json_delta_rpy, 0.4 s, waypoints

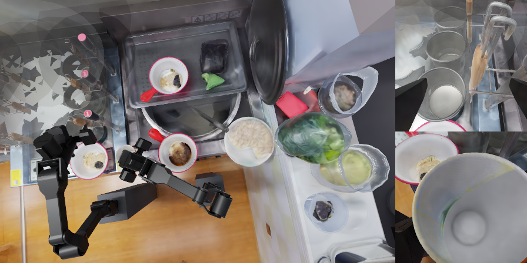R 225 89 163, 39 60 -70, 83 -55 -1, 76. L 354 259 281, 77 3 -64, 3 -100 0, 85. Camera 128 -202 1146, 16 -3 -99, -16 -99 0

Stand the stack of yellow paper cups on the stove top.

{"right": {"position": {"x": 1.8, "y": 3.0, "z": -45.6}, "rotation": {"roll": -0.1, "pitch": 0.1, "yaw": 0.1}, "grip": 0.84}, "left": {"position": {"x": 0.0, "y": 0.3, "z": -0.3}}}
